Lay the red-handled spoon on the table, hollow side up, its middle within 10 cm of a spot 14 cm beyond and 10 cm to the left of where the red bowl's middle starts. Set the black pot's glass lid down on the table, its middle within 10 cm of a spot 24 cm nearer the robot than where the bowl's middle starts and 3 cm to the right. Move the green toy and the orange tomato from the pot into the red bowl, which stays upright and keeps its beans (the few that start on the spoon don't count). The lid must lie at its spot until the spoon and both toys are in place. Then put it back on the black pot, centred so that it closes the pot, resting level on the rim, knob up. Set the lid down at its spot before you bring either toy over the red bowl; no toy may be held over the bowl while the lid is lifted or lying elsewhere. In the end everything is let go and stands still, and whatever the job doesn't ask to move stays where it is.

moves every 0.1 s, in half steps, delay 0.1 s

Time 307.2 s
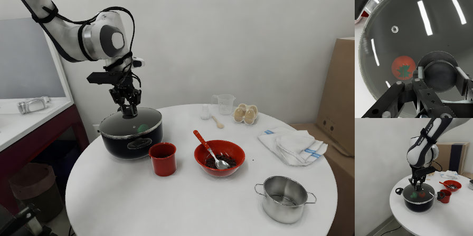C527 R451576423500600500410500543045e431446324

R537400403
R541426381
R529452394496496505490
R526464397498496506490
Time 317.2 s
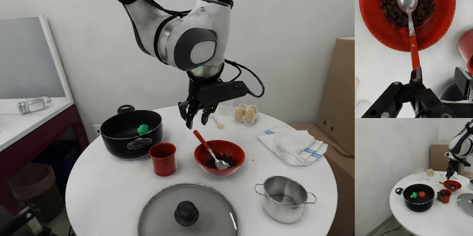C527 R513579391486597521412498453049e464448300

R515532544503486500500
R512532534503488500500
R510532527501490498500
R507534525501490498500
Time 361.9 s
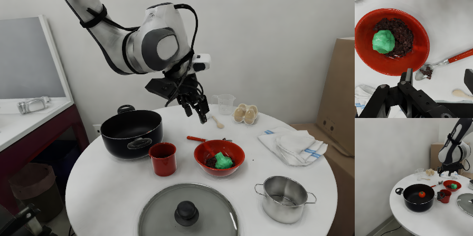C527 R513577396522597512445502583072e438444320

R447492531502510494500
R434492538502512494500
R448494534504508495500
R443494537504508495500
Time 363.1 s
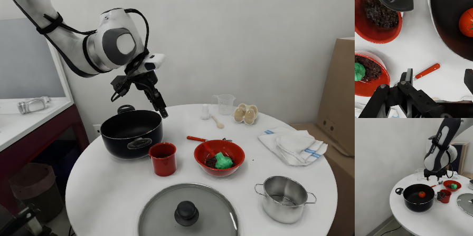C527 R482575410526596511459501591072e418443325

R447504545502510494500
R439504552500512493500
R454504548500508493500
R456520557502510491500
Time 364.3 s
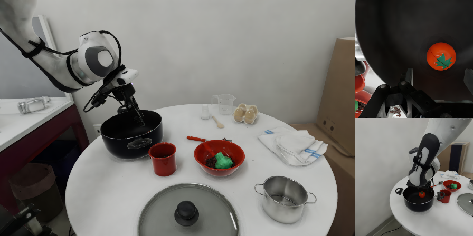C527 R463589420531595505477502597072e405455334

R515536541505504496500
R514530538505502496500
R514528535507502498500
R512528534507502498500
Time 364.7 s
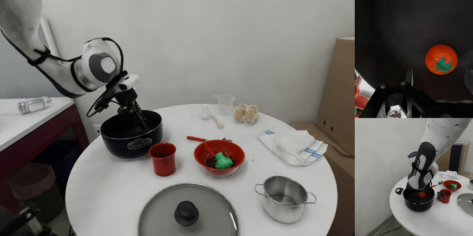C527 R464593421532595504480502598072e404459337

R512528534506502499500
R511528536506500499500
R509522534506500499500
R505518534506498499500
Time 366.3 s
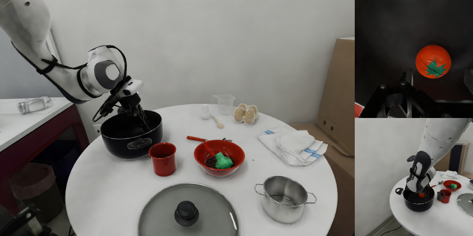C527 R466598426533594507480500598072e404466340

R501494496
R501494496
R501494496
R499496494
R498496496
R498496496
R498498496
R498498493
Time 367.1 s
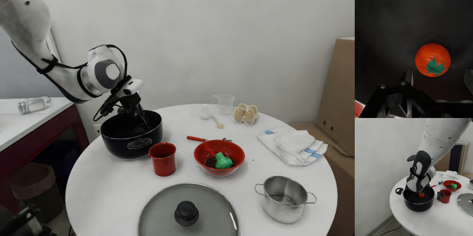C527 R466598427533594507480500598072e404466340

R498500493
R498500493
hold
hold
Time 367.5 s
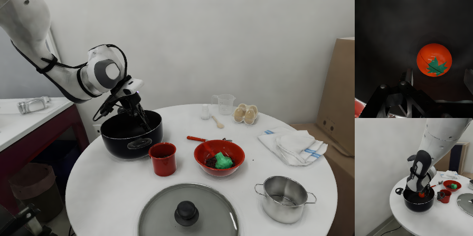C527 R466597426533594506480500598072e404465339

hold
hold
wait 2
R505520504
R514538505
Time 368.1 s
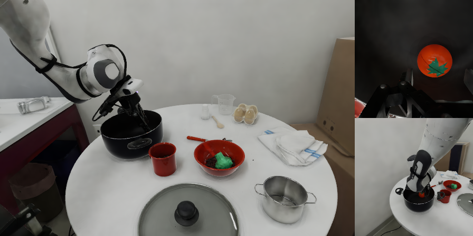C527 R466597426533594506480500598072e404465339

R518554506
R523566509
R525566516
R523558522
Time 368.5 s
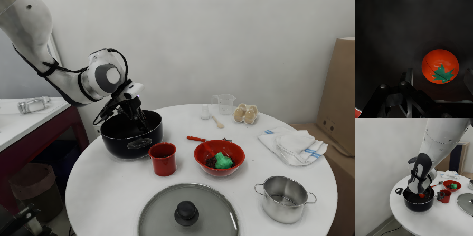C527 R467603424533594505480502598072e405468340

R521550525
R518542526
R517538525
R517538525
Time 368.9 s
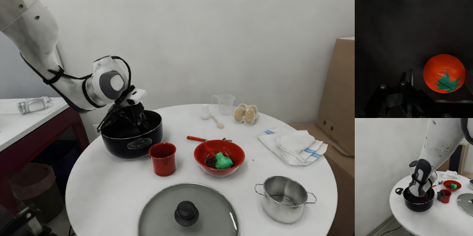C527 R468607424533594505480502598072e406472342

R516538522
R515534521
R514528518
R511522516
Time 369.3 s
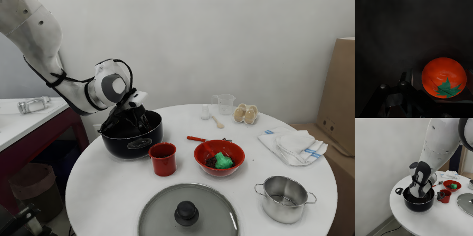C527 R469610424533594505480502598072e407474343

R508518516
R508518516
R508518516
R508518516
R508518516
R509516514
R507512510500500500460
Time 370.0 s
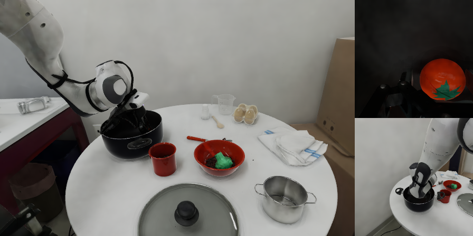C527 R469611425533594506480501598072e408475343

R505508506500500500460
R501502506500500500460
R499498502500500500460
R497500498499500502460
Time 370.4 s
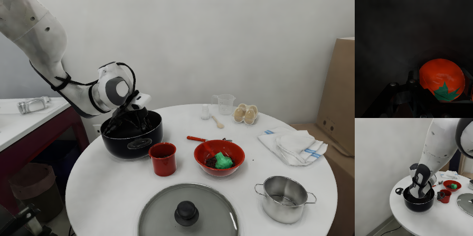C527 R470612427533594507480500598056e409477344

R498500496497500500460
R498500496497500500460
R498500496
R498500496
R498500496
R498500496
R498500496
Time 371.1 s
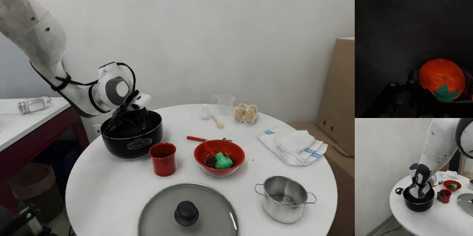C527 R470612427533594507480500598056e409477344

R498500496
R498500496
R498500496
R498500496
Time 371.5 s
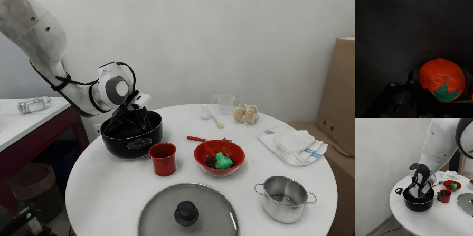C527 R470612427533594506480501598056e408477343

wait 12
R491476496
R485454494
R469412492500492500490
R462372494503486500490
R460338490503478500490
R459322482503474500490
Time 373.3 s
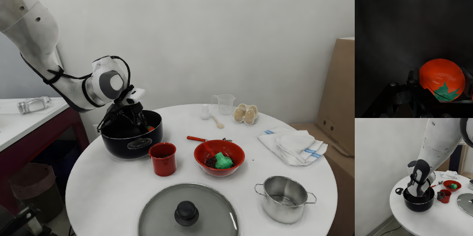C527 R465604427533594507476501597056e406470341

R474362478502482501490
R501370461500478500490
R528374451500472500490
R560396445501470498490
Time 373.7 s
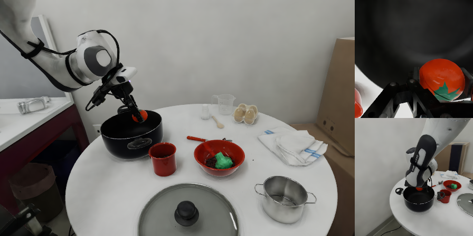C527 R460585425531595510465502594056e404454334

R579416447506472499490
R591436451507474500490
R573458469508482499490
R572470476510482500490
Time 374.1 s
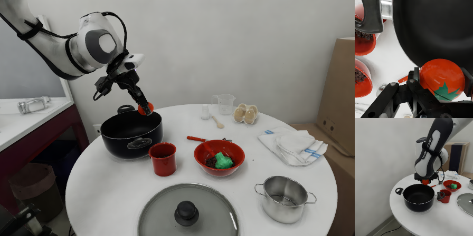C527 R471575416530595511454504589056e410444327

R573478482510482500490
R583480482510482500490
R574480488511486498490
R581476485511486498490
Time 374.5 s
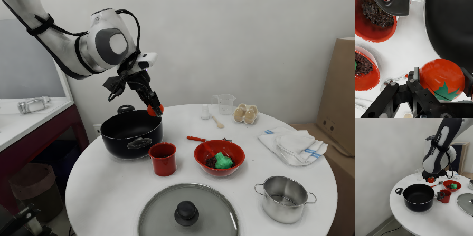C527 R480575411528595513447504585056e417442324

R582476483511484498490
R589476481511482498490
R577476487510486497490
R582474483511486496490
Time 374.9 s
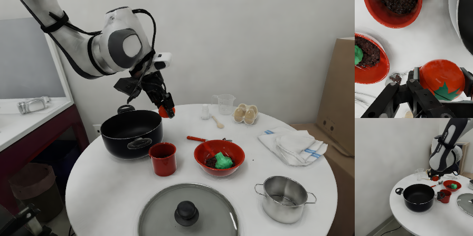C527 R492575405525596515440503580056e426442322

R584476485511486496490
R593476482511484496490
R581476485511488496490
R586476484511488496490
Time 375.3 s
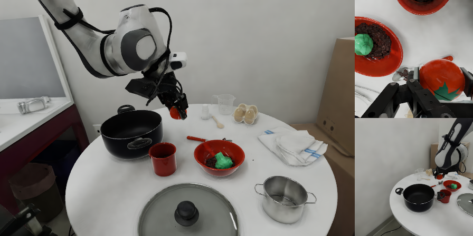C527 R502575400524596517435503576056e434441319

R591476485511486496490
R601476485511484496490
R589476491511488496490
R594486490511488496490
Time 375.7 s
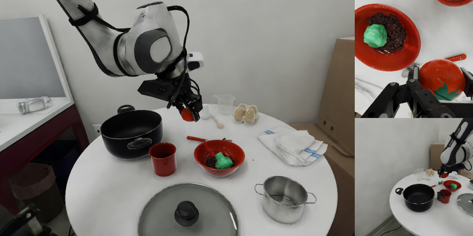C527 R510575396522596519430502571056e441441315

R596496491511486496490
R603506489511484496490
R592508493509488494490
R588530495509488494490
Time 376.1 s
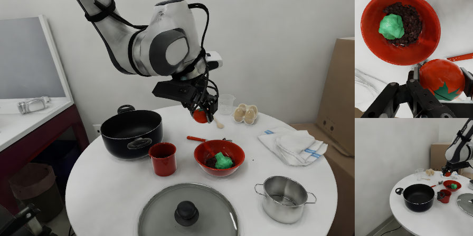C527 R521575391519596522424501564056e450443311

R580550502509486494490
R579566504509482494490
R573554509509488494490
R568562513510488493490
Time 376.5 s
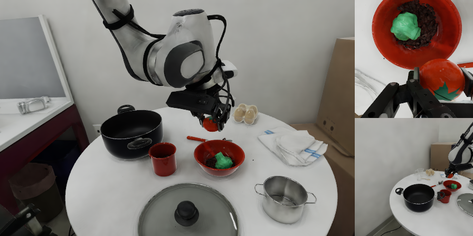C527 R526582388516596523419500558056e456447309

R560568520510488493490
R552572524510488493490
R549562521510490493490
R550554520512492491490
